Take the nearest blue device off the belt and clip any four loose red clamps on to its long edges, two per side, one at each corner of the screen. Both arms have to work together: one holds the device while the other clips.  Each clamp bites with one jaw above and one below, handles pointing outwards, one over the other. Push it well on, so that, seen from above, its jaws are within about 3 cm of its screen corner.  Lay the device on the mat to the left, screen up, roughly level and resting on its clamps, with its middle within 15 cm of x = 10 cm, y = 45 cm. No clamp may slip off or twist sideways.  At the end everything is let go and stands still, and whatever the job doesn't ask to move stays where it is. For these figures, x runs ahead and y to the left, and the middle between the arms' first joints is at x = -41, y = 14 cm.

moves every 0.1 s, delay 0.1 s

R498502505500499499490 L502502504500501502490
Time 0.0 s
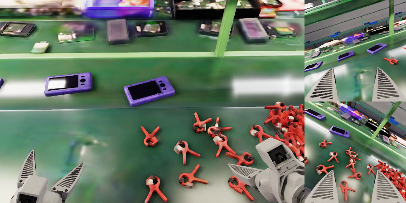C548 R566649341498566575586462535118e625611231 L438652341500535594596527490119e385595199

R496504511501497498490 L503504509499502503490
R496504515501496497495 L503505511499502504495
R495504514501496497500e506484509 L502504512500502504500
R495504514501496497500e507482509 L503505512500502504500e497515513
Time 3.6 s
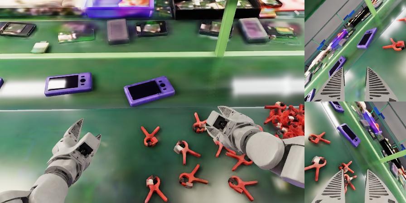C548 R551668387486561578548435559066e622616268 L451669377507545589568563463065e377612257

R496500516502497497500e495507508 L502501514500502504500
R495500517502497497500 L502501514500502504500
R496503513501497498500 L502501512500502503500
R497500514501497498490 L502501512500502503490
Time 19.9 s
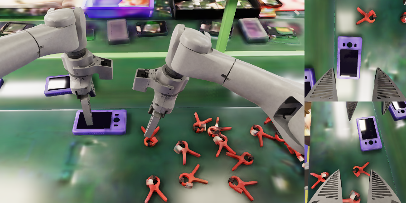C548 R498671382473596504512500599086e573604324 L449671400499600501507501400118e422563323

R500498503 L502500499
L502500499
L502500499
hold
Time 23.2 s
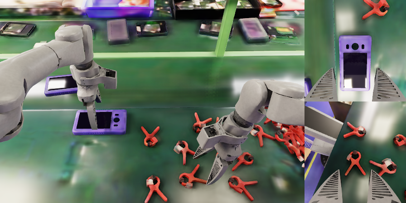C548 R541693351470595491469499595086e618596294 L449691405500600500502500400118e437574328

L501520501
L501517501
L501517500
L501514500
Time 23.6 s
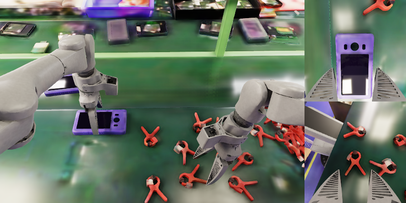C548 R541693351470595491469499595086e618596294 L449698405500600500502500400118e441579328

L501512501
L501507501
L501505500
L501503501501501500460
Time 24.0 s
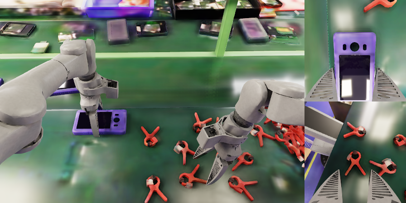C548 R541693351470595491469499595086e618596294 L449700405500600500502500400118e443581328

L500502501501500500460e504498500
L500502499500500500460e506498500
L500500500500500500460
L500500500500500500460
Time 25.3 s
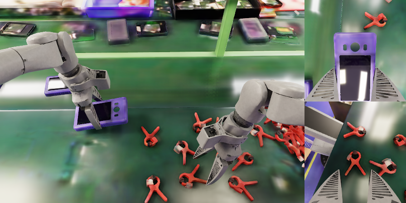C548 R541693351470595491469499595086e618596294 L453685405523596515510513401110e412566319

L504475500511495483490
L504475499511495483490
L505475500511495483490
L505477499511495482490
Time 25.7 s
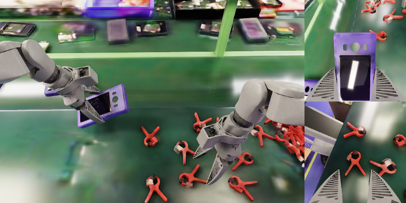C548 R541693351470595491469499595086e618596294 L455674405543585532521524405110e394566306

L506477498510495482490
L506477498510495483490
L506476499511495483490
L506476498511495483490
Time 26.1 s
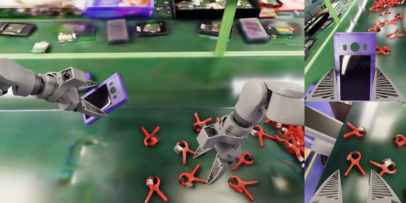C548 R541693351470595491469499595086e618596294 L458665405558567546534531411110e383570294

L506477498510495483490
L507476498510495482490
L507475498511495482490
L507477497511495483490
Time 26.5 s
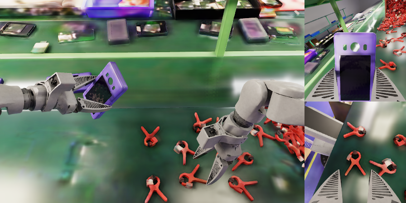C548 R541693351470595491469499595086e618596294 L460655406568543559548535420110e379576287

L507479496510495483490
L508478496510496482490
L507478496510496482490
L507478497510495483490
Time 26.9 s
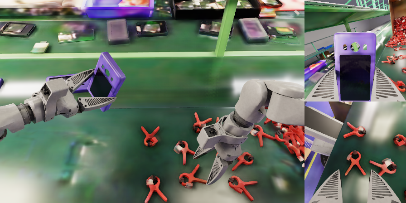C548 R541693351470595491469499595086e618596294 L463645405571516568561533428110e378582286

L508478496510495483490
L505488496505498489490
L503500496501500496490
hold
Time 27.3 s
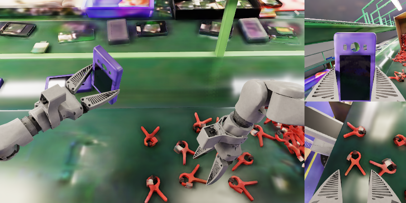C548 R541693351470595491469499595086e618596294 L465640404569500572569529433110e380588288

hold
hold
hold
hold
hold
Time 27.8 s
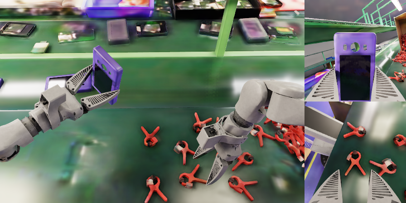C548 R541693351470595491469499595086e618596294 L465640404569500572569529434110e380588288

hold
R500506500
R500512500500499500500
R500517500
R500514498
R500512497
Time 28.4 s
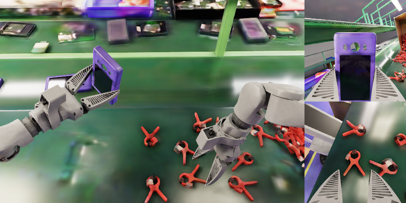C548 R541696351470595491468499595086e617597295 L465640404569500572569529434110e380588288

R501513498
R501510498500500500485e500497501
R501506498500500500485e500496501
R499498503501500500491
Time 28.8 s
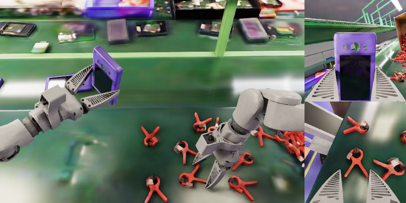C548 R541700350470595491468499595070e617597295 L465640404569500572569529434110e380588288

hold
hold
hold
R500500500500500500493
R500499500500500500493
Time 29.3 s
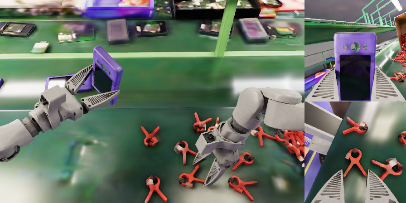C548 R541699351470595491468499595069e617597295 L465640404569500572569529434110e380588288

R500499500500500500487
R500499500500500500490
R500498499500500500483
R501498499500500500487
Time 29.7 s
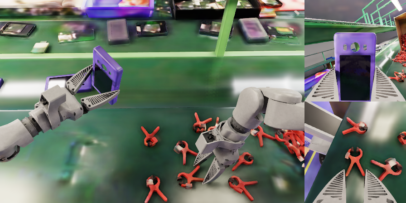C548 R541699351470595491468498595052e617596295 L465640404569500572569529434110e380588288

R501499500500500500460
R501499500500500500460e500495502
R500499500499500500471e500495502
R499497503500500500484
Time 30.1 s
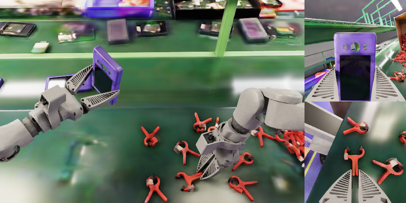C548 R541699350470595491468499595017e617596295 L465640404569500572569529434110e380588288

R500499500500500500484
R501501498500500500484
R498491500500501500490
R496481502500503501490
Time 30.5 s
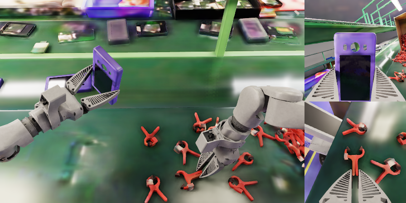C548 R541698351470595491468499595017e617595295 L465640404569500572569529434110e380588288

R484475510501509503490
R475475517501515504490
R470476519501518505490
R469476519502518505490
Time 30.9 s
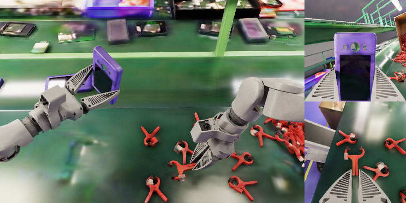C548 R531688356463593498486497599017e617593297 L465640404569500572569529434110e380588288

R470477518502518505490
R470479517501518505490
R470481516501519505490
R470481515501518504490
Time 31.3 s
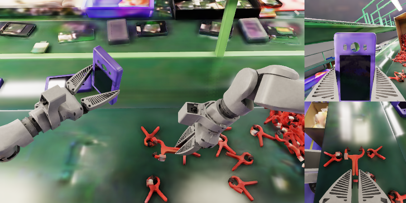C548 R518677364456589511514494599017e614592301 L465640404569500572569529434110e380588288

R471482513500518504490
R470482514500518505490
R478492510500513503490
R486500506500508502490
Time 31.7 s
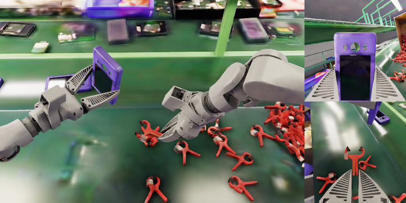C548 R507669370454586522535495594017e609594306 L465640404569500572569529434110e380588288

R488501505500507502490e494499506
R488500506500508502490e494498506
R487496509501507502490
R486496510501507502490
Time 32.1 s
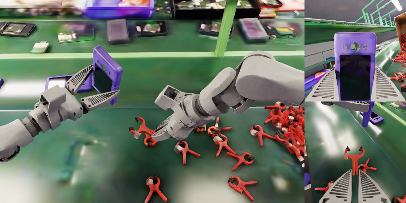C548 R501669372454585527546496589017e606595309 L465640404569500572569529434110e380588288

R486498509501508502490
R486500507501508502490
R485501507501507503490
R486501507500507503490
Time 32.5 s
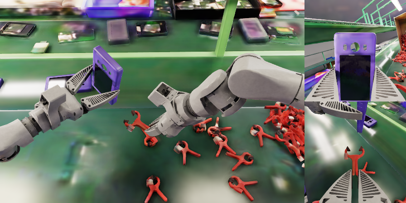C548 R496669376455583534556496583017e603597311 L465640404569500572569529434110e380588288

R487501506500506502490
R488500506500506502490
R489500505500505502490
R491500504500505502490
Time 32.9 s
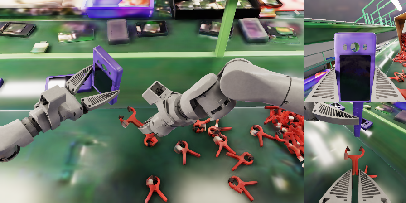C548 R492669378456581537562498578017e601599312 L465640404569500572569529434110e380588288

R492500504500504501490
R492500504500504501490
R493500503500503501490
R494501502500503501490
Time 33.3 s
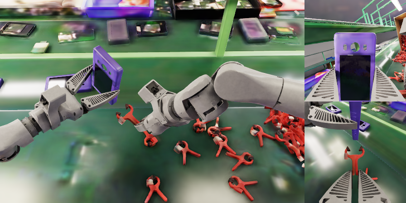C548 R489668380456581540566499575017e598600314 L465640404569500572569529434109e380588288

R496501501
R492495505500502501490
R488489510500503501490
R490490509
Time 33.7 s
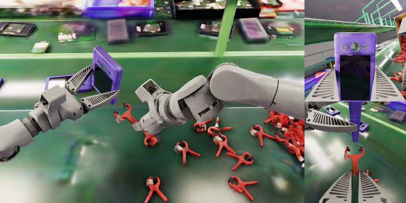C548 R486668381457580541569500572017e597600315 L465640404569500572569529434109e380588288

R495493505
R499497502
R500497502
R500498502
R500498502
R500498502
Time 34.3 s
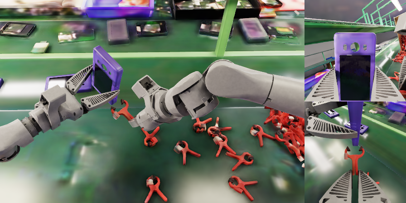C548 R485666382457580542569500572017e595600316 L465640404569500572569529434109e380588288

R500499501
hold
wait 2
R498500500499501500490
R495501501498502500490
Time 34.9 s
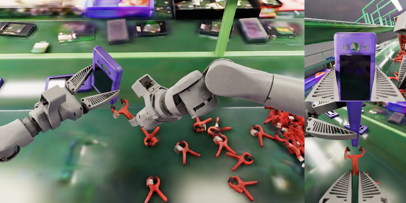C548 R484666383457580542570500572017e594600317 L465640404569500572569529434109e380588288

R492499505
R491498508
R491497509
R490497507
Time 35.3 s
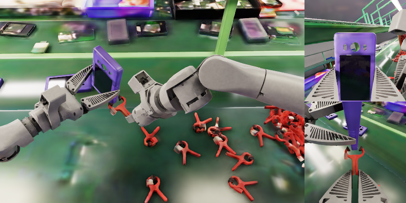C548 R481664386458580542571501570017e590599319 L465640404569500572569529434109e380588288

R491498506
R491498505
R493499504
R494500503
